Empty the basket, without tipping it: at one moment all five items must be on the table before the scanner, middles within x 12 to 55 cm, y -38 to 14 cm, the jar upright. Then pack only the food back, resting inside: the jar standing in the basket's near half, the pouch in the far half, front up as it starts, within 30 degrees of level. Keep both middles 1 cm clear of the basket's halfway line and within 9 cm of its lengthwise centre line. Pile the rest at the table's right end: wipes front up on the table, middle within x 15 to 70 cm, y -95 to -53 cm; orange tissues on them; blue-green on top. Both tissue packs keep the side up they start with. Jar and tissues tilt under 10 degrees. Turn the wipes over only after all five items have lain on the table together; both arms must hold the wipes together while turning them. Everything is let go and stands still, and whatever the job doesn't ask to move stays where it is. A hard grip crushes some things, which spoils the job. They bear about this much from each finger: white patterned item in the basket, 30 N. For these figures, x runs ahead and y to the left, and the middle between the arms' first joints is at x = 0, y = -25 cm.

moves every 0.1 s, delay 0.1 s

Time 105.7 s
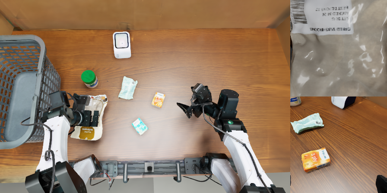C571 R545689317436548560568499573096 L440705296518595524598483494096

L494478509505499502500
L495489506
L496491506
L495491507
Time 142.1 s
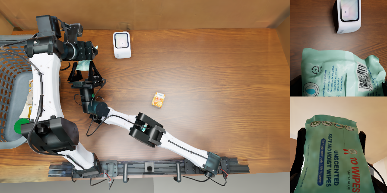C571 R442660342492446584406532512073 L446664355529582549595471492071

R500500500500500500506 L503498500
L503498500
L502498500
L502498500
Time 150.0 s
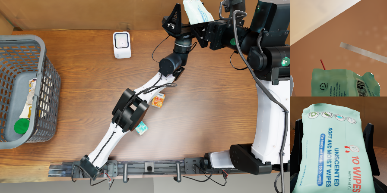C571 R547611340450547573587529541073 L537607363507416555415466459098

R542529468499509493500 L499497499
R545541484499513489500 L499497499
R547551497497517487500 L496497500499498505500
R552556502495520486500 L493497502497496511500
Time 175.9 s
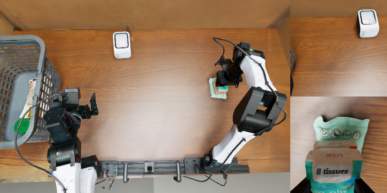C571 R597710339500600498599500510042 L441669311496544590600500504098

R503501499
R503501499
R502501499
R502500499
hold
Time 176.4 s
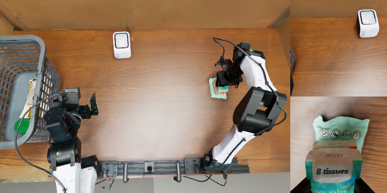C571 R598711338500600498599500511042 L441669311496544590600500504098

hold
hold
hold
hold
R500500500500500500516
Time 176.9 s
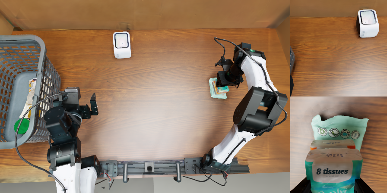C571 R598711338500600498599500511042 L441669311496544590600500504098

R500500500500500500516
R500500500500500500509
hold
hold
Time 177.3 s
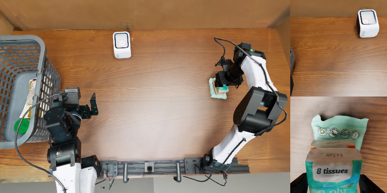C571 R598711338500600498599500511057 L441669311496544590600500504098

hold
R500481501
R500463502
R501442503509500500520
R503431505518500499520
R502429495521500500531
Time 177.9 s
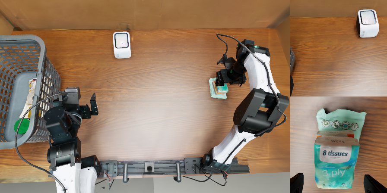C571 R598701337499600499599501511076 L441669311496544590600500504098

R500430490524499500522
R497455491516499501510
R495478495508498501500
R495494499503498502500
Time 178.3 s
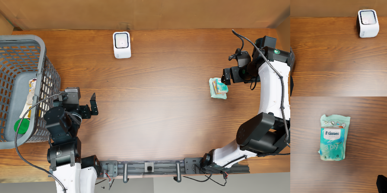C571 R599684334501598518599497510098 L441669311496544590600500504098

R495497499
R496495500
R497494500
R498494500
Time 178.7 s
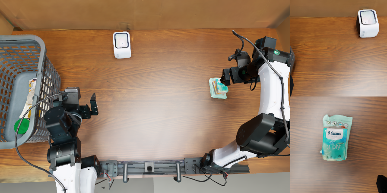C571 R599684334499598517599499512098 L441669311496544590600500504098

R498494500
R499495500
R500496500
hold
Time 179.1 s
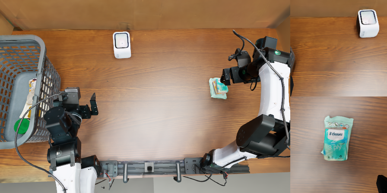C571 R598683334499598519599499512098 L441669311496544590600500504098

hold
hold
hold
hold
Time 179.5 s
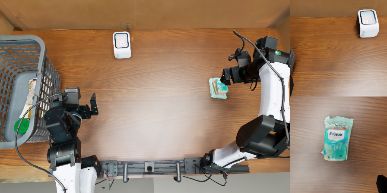C571 R598683334499598519599499512098 L441669311496544590600500504098

hold
hold
hold
hold
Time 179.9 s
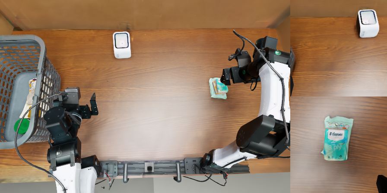C571 R598683334499598519599499512098 L441669311496544590600500504098

hold
hold
hold
hold
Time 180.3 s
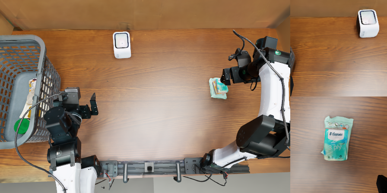C571 R598683334499598519599499512098 L441669311496544590600500504098

done
